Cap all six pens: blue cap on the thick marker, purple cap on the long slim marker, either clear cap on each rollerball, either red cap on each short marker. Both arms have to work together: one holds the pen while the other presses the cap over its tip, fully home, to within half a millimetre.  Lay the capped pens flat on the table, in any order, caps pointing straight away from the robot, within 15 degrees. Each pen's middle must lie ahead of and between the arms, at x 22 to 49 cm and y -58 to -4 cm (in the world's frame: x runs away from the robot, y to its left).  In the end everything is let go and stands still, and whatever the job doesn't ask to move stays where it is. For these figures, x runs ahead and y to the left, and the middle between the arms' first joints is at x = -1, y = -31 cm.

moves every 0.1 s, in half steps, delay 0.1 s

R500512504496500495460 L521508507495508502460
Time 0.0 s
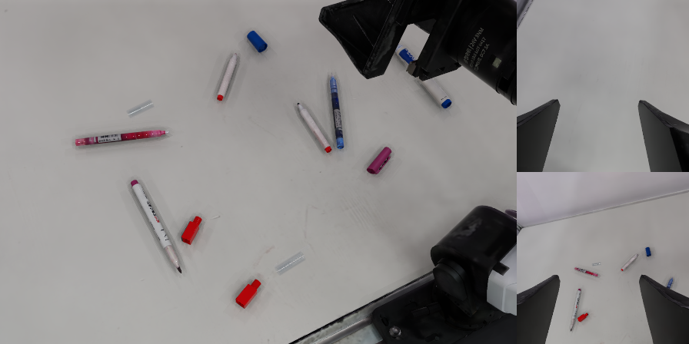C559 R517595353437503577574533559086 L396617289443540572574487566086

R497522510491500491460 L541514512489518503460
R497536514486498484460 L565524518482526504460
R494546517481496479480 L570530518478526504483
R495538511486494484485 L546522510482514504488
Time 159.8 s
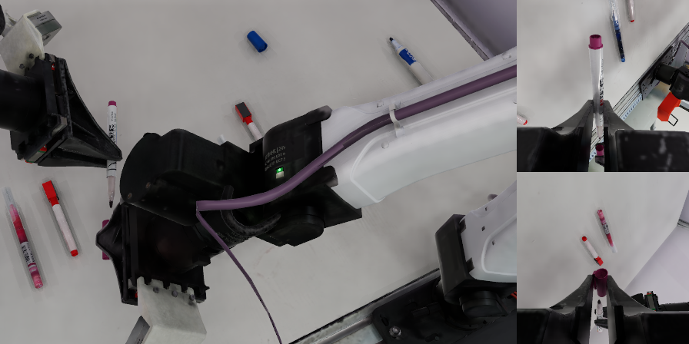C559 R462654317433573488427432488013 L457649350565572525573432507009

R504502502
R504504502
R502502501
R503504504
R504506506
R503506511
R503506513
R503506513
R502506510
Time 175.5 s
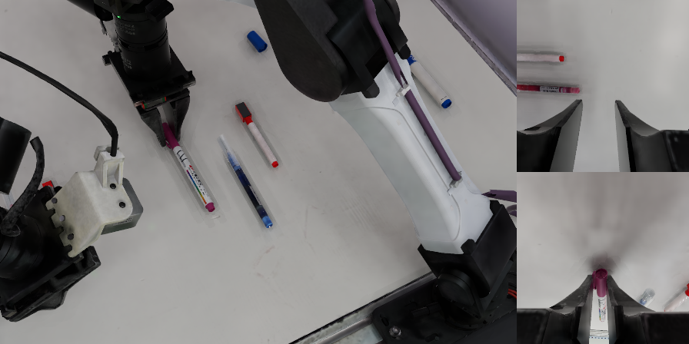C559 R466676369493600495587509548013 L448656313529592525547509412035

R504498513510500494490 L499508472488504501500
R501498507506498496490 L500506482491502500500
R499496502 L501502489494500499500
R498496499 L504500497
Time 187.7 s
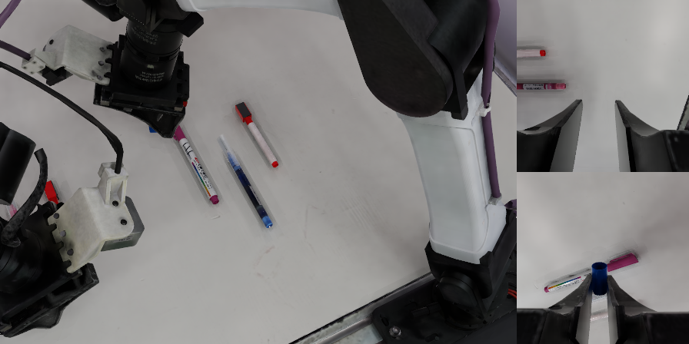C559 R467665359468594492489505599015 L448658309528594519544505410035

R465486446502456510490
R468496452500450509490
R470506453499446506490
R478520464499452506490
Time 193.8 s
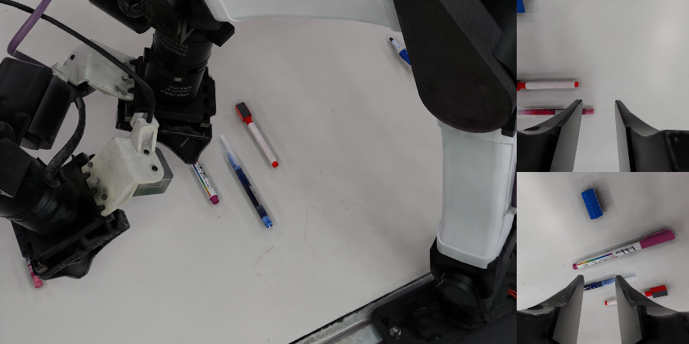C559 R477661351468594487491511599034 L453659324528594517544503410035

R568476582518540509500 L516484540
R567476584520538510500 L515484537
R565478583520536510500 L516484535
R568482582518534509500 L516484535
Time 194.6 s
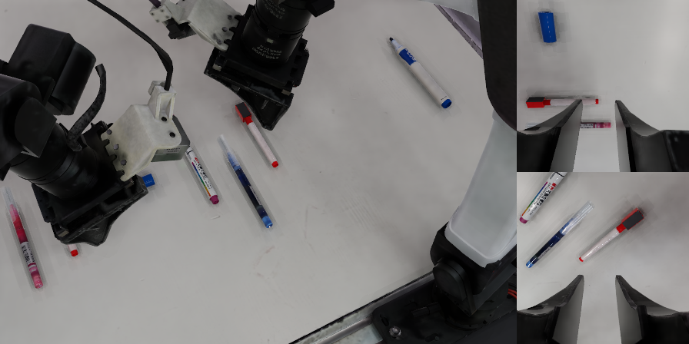C559 R501660365466594498525511596034 L457659333528594518544504410035

R573486581520524506500 L516484535
R573488581520524506500 L516486535
R577490578518522505500 L514486534
R575490577518522505500 L514488534
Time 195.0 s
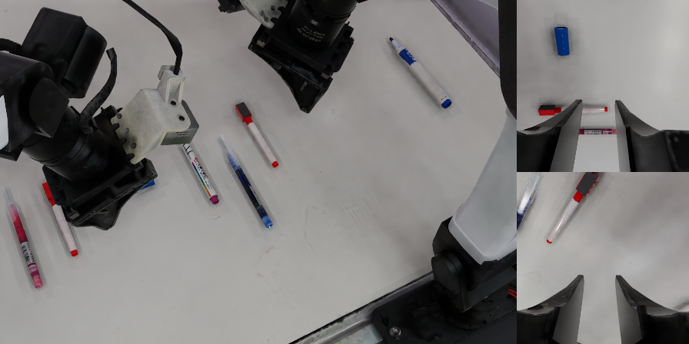C559 R513661372467594504539510592034 L459659338528594518544504410035

R577490578519522503500 L515488532
R578494576519524503500 L515488532
R579496574519524503500 L515486532
R582498576517528502500 L516486535
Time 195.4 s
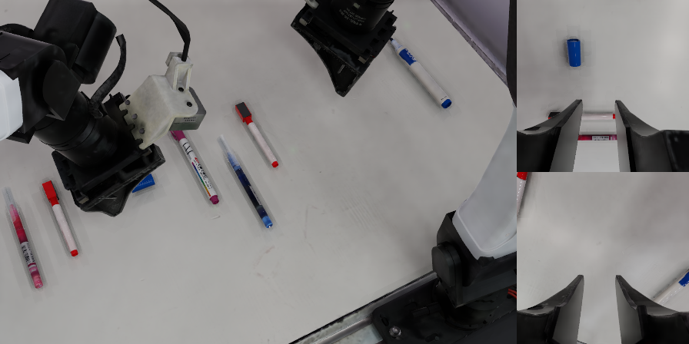C559 R525661380468594510551509585034 L460659343528594518544504410035

R584502577515530501500 L516488535
R579504574513528500500 L515490532
R574508574514530498500 L516492531
R566504577516530499500 L516492531
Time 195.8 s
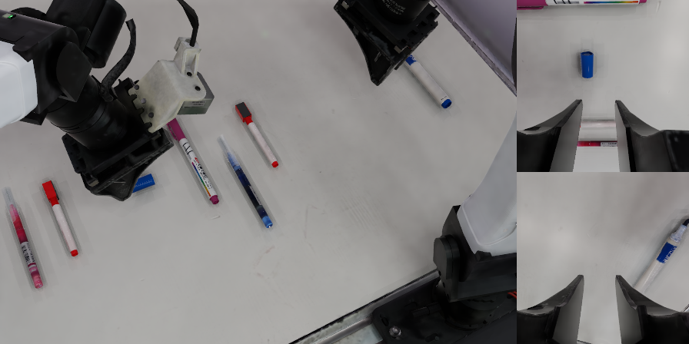C559 R536662385470594514564509576034 L462659348528594518544504410035

R559496578519530498500 L516490531
R544490572520524497500 L511488522
R539490569520528497500 L511492522
R536492566518532496500 L510494523
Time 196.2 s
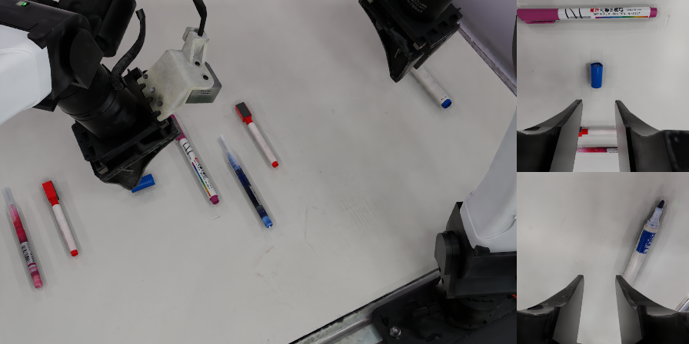C559 R543665389471594517572510568034 L464660351528594518544504410035

R541494564518534496500 L514494530
R542496562517532493500 L513494523
R537496559517526493500 L510498516
R532498555517524493500 L508500511
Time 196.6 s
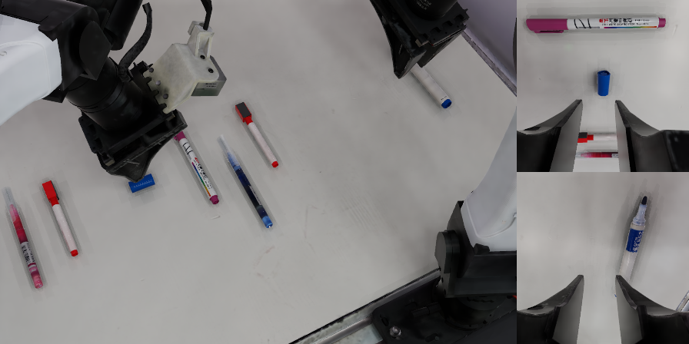C559 R545665391473594520579510560034 L465661354528594518544504410035

R532502552517522493500 L507502513
R532504550517522493500 L508504515
R532506548515520492500 L510502516
R531508541514518491500 L509498518505498498500
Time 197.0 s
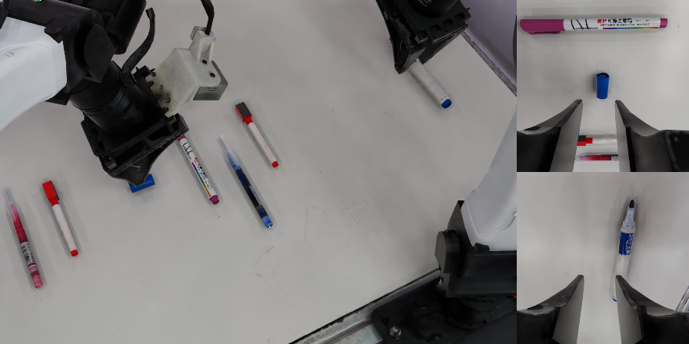C559 R545666394474593524583509555034 L465663354528595516544502410035

R529508535511514492500 L509492518506498496500
R528506533511512492500 L511488519508498497500
R527502534511510492500 L509488518508498497500
R527502534511510492500 L510488516506498496500
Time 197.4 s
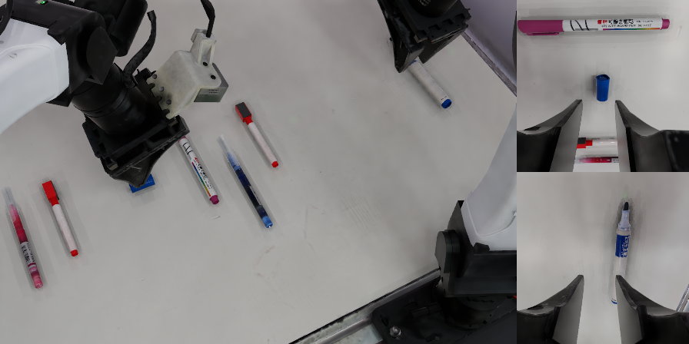C559 R546666394475593525584508553034 L465664354528595516544502410035

R527502534511510492500 L508488515505498498500
R525502531510508494500 L507488513505498498500
R516496526509506496500 L507490513
R506494519508502497500 L505494507
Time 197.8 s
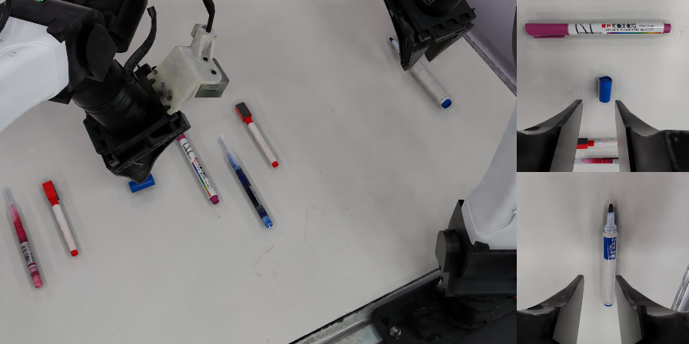C559 R548668397478594528586505550034 L465663356528594518545503411035

R501494512 L503496504
R499494506
R496496503
R497496501
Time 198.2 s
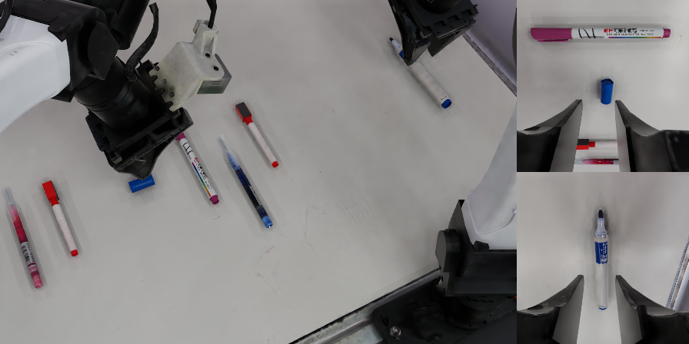C559 R549667399480593531587503549034 L466662356529594519545504411035

R497496501
R497496501
R497496501
R497496501
R497496501
R498496499
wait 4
R501512503 L500516491500504500500
R500526504499498502500 L501530485500508500500
R500528504 L503532481500508500500
R500538504 L502538479497508501500
R500542500 L505528487500508500500
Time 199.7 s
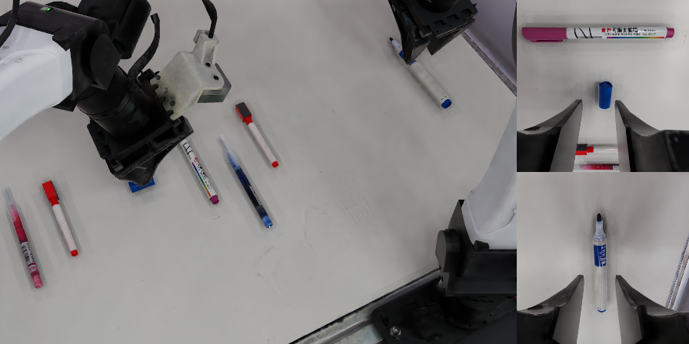C559 R549668400480593531587502549034 L466666355528594518545504411035

R499544497497496501500 L505524491503508499500
R500540491 L501522489500508500500
R499542488 L499524488500506500500
R500542487 L499524488500506500500
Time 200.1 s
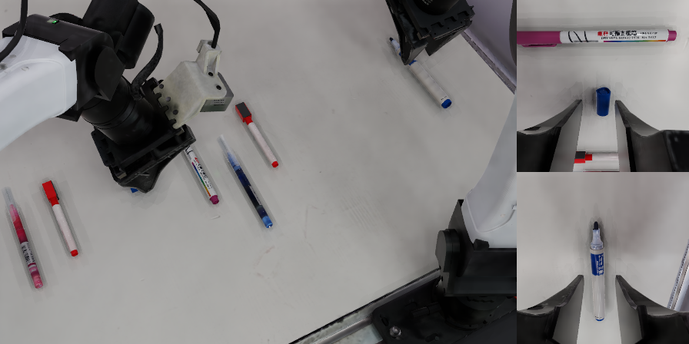C559 R549670401480592532587502550034 L466668355529594519544505410035

R500542487 L500526487498506499500
R500542487495496502500 L498526486497506501500
R500542487495496502500 L499526488497506501500
R500538487 L498524486497506501500
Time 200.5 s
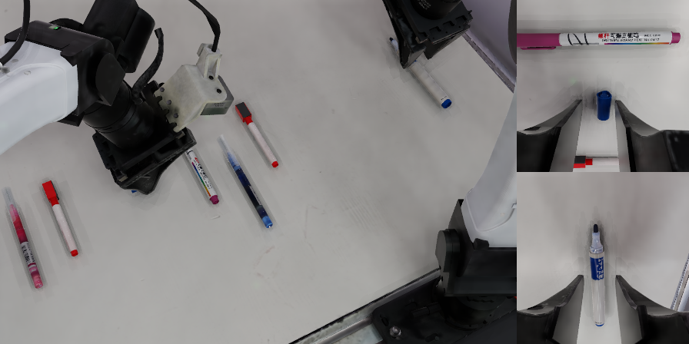C559 R549672401479592533587502550034 L466670356529594520544505410035

R501534485495496502500 L498524483497506501500
R501530485 L498522483495506502500
R501528485 L498518483495506502500
R502528483496496500500 L498514486497506501500
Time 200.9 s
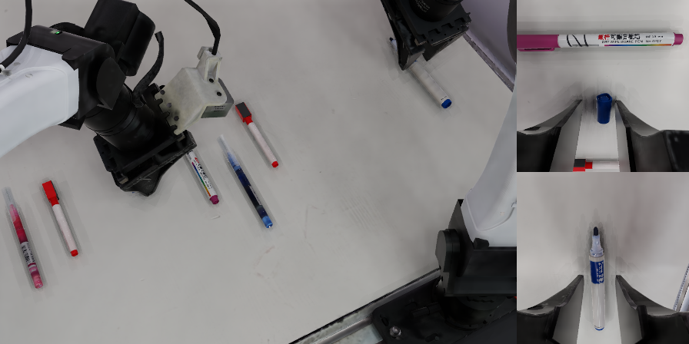C559 R549673402479592533587502550034 L466671355529594520544506410035

R502528483496496500500 L498514486497506501500
R501524485 L498514486497506501500
R501514494 L499508488
R501506498 L499508488
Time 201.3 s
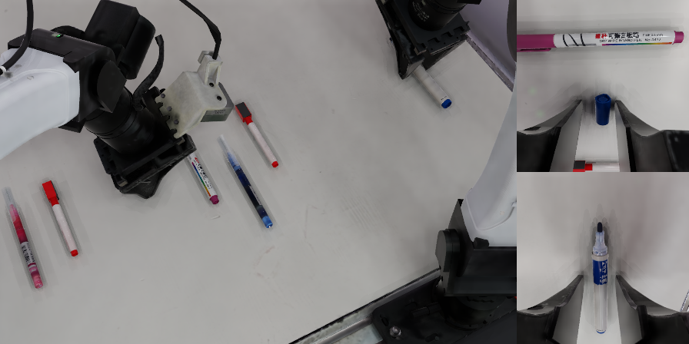C559 R549676400479593531586503551034 L466672355529594519542506410035

R501506498 L499508488
R501508498 L499508488
R501508498 L499508488
R499506497 L499508488
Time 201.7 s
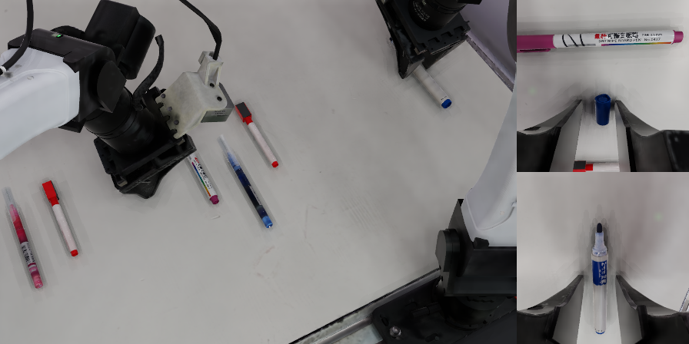C559 R549676400478593531586503551034 L466672355529594519542506409035

R500506496 L499508488
R500506496 L499508488
R500506496 L499508488
R500506496 L499508488
R500506496 L499508488
R499502497498500499465 L500502496498500499465
R500498500500500500465 L499498502500500500465
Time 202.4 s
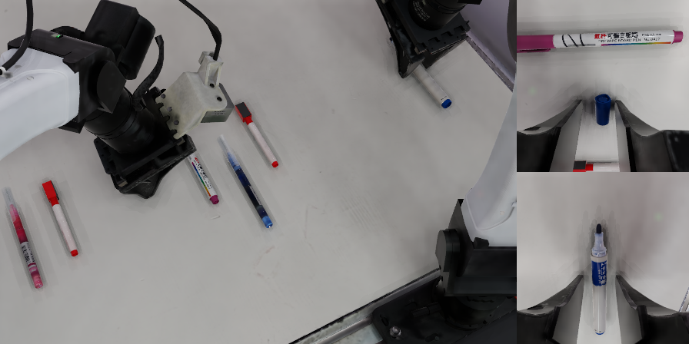C559 R549676400478592532586502551028 L466672355529594519542506409029

R499494497498500499478 L498498504500498500477
R500494496497500501487 L498498504500498500486
R500494496497500501487 L498498504500498500486
R498494495497500501487 L498498504500498500486
